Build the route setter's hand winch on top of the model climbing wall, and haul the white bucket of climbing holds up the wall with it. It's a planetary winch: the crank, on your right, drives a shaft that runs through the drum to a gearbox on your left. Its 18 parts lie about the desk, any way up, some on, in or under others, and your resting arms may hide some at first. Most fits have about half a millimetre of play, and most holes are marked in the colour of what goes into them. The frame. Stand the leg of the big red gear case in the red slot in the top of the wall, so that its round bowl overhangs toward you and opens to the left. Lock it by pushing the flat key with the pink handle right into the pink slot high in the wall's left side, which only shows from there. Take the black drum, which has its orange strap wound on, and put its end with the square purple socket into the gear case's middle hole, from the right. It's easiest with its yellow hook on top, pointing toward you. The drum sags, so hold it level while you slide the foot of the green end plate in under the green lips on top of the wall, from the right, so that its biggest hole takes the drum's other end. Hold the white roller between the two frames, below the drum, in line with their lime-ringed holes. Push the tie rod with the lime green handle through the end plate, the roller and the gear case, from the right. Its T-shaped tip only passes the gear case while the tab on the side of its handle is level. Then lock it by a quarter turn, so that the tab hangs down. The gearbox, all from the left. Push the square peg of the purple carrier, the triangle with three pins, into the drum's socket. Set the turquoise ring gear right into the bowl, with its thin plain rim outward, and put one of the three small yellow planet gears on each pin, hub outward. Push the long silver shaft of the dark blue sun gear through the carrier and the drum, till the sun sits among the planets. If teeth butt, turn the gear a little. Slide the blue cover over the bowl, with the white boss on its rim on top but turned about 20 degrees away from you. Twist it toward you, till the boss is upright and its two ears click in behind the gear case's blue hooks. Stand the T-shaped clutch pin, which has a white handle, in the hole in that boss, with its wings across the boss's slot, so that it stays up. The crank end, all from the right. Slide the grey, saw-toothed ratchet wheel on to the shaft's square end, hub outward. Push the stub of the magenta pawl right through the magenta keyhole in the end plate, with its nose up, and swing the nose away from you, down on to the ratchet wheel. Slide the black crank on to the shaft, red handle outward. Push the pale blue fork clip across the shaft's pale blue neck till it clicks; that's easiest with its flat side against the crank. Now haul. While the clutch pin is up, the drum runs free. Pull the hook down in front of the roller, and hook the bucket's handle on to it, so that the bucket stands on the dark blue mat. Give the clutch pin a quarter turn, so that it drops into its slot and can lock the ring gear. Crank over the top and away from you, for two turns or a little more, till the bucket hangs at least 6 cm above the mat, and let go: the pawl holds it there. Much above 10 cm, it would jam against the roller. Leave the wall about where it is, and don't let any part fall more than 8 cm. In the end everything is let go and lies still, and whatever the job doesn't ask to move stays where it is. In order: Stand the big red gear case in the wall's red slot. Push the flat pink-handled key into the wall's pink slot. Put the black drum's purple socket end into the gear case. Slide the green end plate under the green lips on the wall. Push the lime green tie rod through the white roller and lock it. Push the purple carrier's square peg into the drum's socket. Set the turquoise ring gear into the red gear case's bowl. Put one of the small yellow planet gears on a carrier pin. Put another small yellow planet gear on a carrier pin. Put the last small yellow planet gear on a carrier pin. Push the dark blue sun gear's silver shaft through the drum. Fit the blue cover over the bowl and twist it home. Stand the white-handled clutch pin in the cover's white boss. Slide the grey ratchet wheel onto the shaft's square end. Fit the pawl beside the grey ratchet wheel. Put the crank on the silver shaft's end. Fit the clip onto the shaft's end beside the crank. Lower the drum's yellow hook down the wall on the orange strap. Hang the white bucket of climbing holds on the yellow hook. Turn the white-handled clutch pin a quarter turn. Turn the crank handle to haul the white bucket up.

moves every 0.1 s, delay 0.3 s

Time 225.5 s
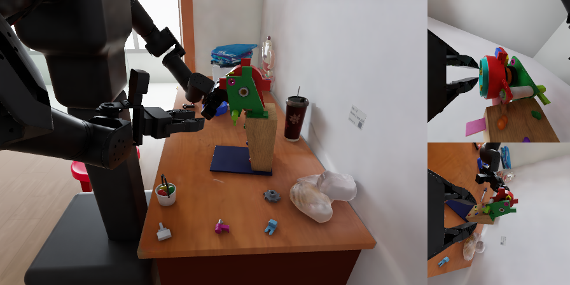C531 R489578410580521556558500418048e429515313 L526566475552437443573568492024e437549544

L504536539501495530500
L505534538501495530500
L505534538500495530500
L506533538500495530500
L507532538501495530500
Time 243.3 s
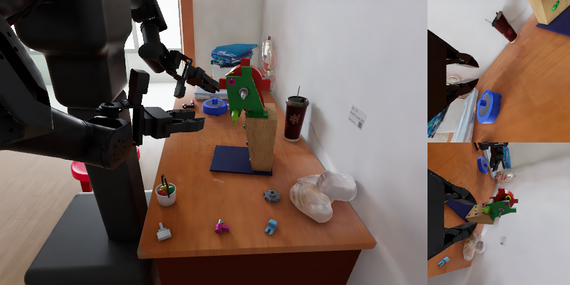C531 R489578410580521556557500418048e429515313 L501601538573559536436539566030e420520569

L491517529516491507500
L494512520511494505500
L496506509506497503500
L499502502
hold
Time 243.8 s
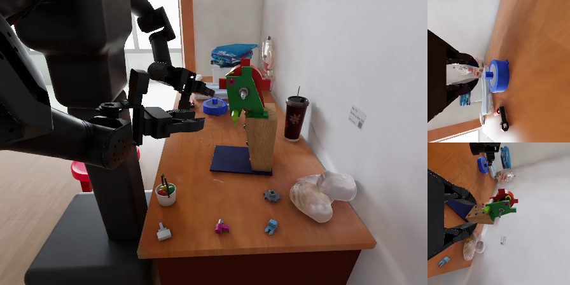C531 R489578410580521556557500418048e429515313 L494613558551550571418503557030e428529563

hold
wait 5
L503506504500499500521
L505511508500499500521
L507513512500498500516
L508514514500498500507
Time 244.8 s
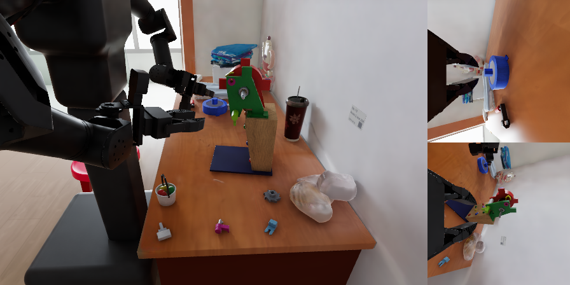C531 R489578410580521556557500418048e429515313 L494614560548548573417499555032e429531562

L508512512
L506510510
L505509509
L505509509
L504508508
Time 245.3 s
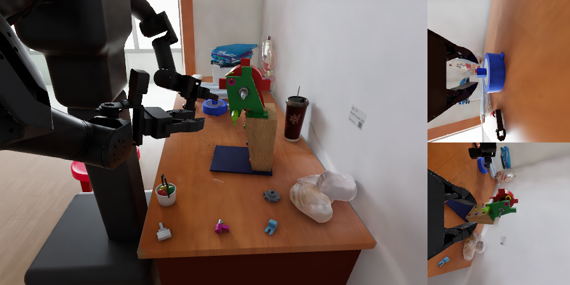C531 R489578410580521556557500418048e429515313 L497621565547548574416499554051e431534560

L504507507
L502503504
hold
hold
hold
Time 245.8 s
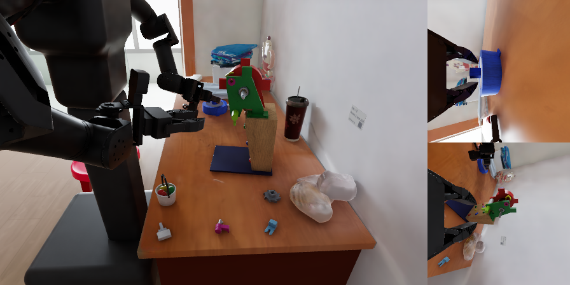C531 R489578410580521556557500418048e429515313 L500625569547548574416499554051e431536558

L500500500500499499460
L500500500500499499460
L500500500500500500460
L500500501500500500471
L500500501500500500470
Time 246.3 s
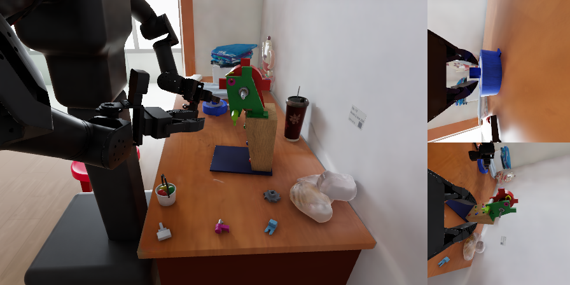C531 R489578410580521556557500418048e429515313 L500625569547548574416500553037e431536558

L500500500500500500470
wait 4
L500491500
L500482500
L505469493496503497490
L508463484492507494490
L514462470485513489490
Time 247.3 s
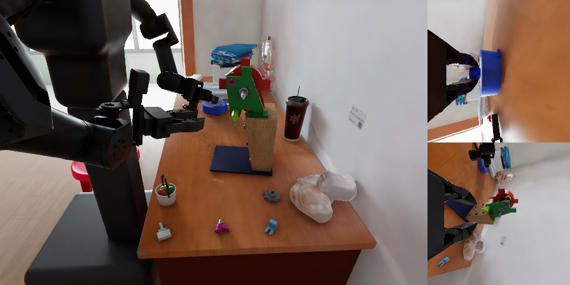C531 R489578410580521556557500418048e429515313 L499623569546548574415499553030e430534559

L517464458480517485490
L516469455478518484490
L515474455478519485490
L514475456479518485490
L515474456478518485490
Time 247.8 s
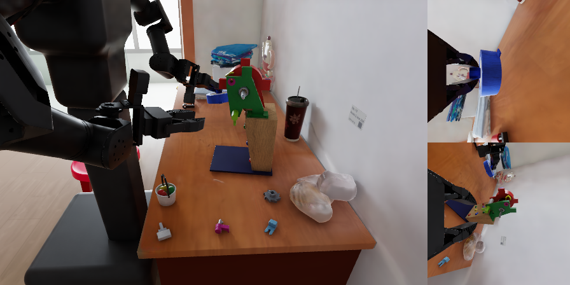C531 R489578410580521556557500418048e429515313 L507604553573552545435533568030e423521568

L516473456478518485490
L516472457479518484490
L516473457479518484490
L516473458479519484490
L518473459479518484490
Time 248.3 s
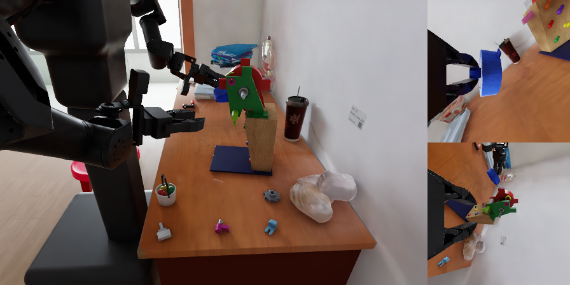C531 R489578410580521556557500418048e429515313 L515592532592539501470571564030e418514571

L520472458479518483490
L519472457479518483490
L519473459479518484490
L518475463481516485490e532521485
L517478468484514486490e534519483
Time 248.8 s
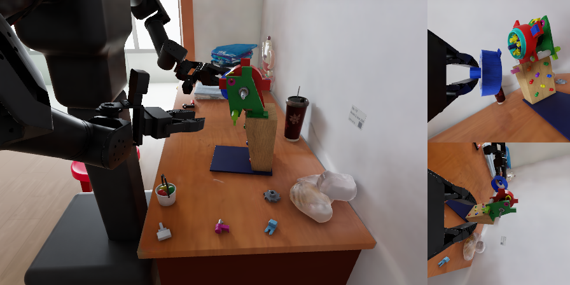C531 R489578410580521556557500418048e429515313 L522578508591502459513594533030e422516570

L512485475489511490490
L509490482492507493490
L505495492496504497490
L503497497
L502498501
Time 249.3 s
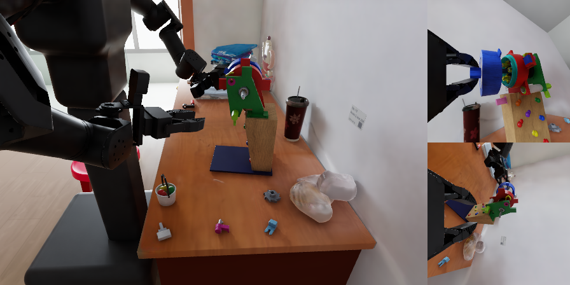C531 R489578410580521556557500418048e429515313 L529568492575468442538592498030e435526563

L501498500
L501498500
L501498500
hold
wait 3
L499500494
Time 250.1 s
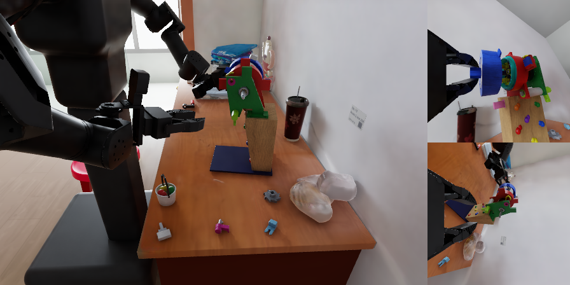C531 R489578410580521556557500418048e429515313 L530567490573465441540592495030e437528561

L498500488
L496501480500499501490
L495503476
L494502479
L495503485
L496503492
L496503495
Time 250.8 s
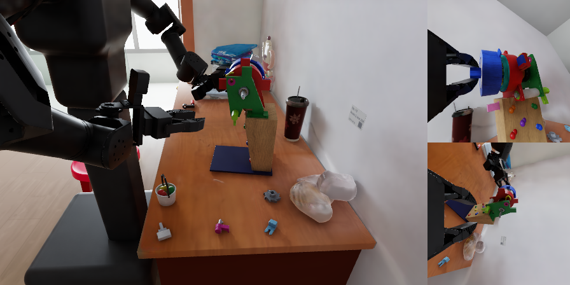C531 R489578410580521556557500418048e429515313 L530566482574466442540592496030e437529560

L497503497
L498503498
L498503498
L498502498
L499501499
hold
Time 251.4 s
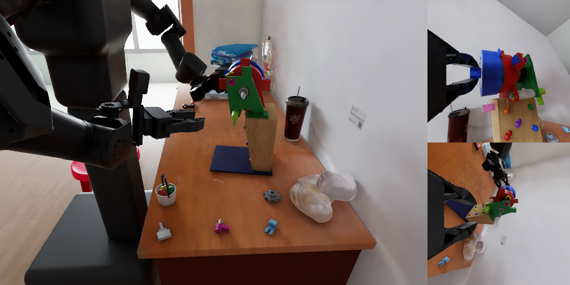C531 R489578410580521556557500418048e429515313 L529567481574466442540592496030e438530559

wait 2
L500500496
L499500493
L498499491
L498500492
L499500495
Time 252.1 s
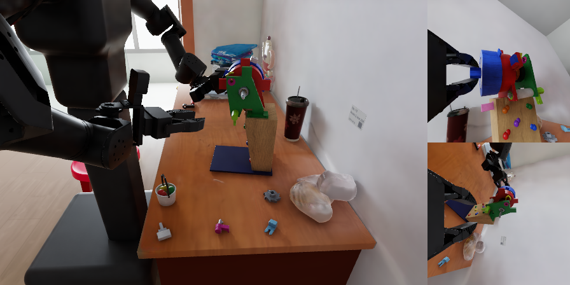C531 R489578410580521556557500418048e429515313 L529567479574466442539592496030e438531559

hold
hold
hold
L499500495
L499500489
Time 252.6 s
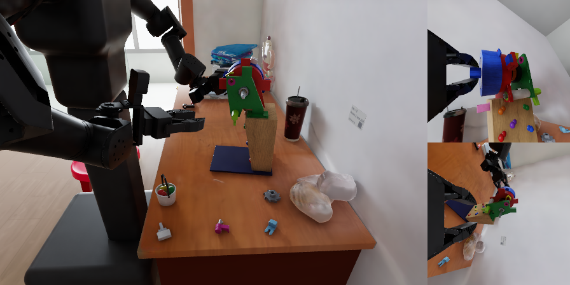C531 R489578410580521556557500418048e429515313 L528567477574466442539592496030e439532558

L498499487
L498499490
L499500495
L500500498
hold
hold
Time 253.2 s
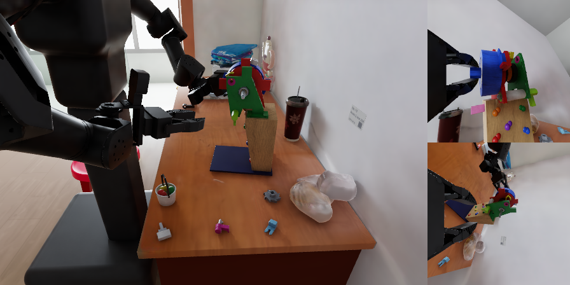C531 R489578410580521556557500418048e429515313 L528567473574466442539592496030e439533557

L500499499499500494490
L499499499498500488490
L500499500498500486490
L500499500498500487490
L500499500498500487490
L500499500498500486490
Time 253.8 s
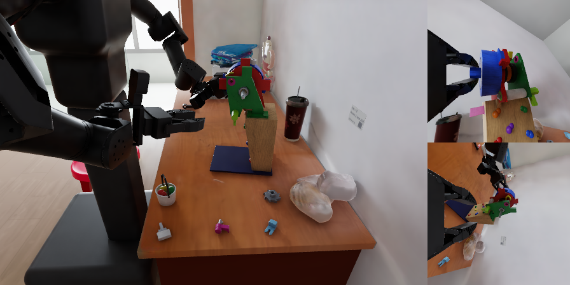C531 R489578410580521556557500418048e429515313 L527567473570457443549587495030e441537553

L501499499498500487490
L501499499499500488490
L501499500499500493490
hold
hold
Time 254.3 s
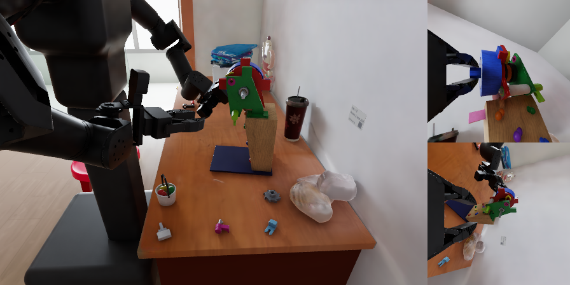C531 R489578410580521556557500418048e429515313 L527567473558440444568573492030e445544545

hold
hold
L500499500500500500516
L500499500500500500516
L500499500500500500514
L501501500501500500507
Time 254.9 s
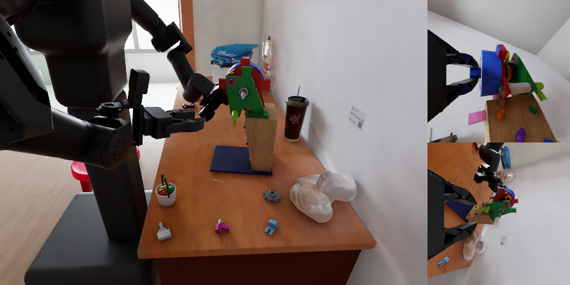C531 R489578410580521556557500418048e429515313 L527567473555437445571570491030e446545543

L500501500
L500500501
hold
hold
hold
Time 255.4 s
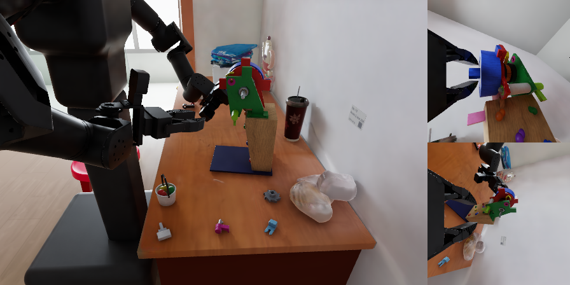C531 R489578410580521556557500418048e429514312 L527566472555437444571570491044e445545543

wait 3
R497505494495496501507 L495506505
R494511489490492503507 L490512510
R493517480484488504506 L483520517497502508500
R490520476480485505500 L479523522493503514500
R490524470476483506500 L479516519489506522500e475492523
R489524470475481506500 L482510513486508528500e475485527
R490524468475481506500 L486502512485508528500
R489524469474480506500 L488500509485508528500
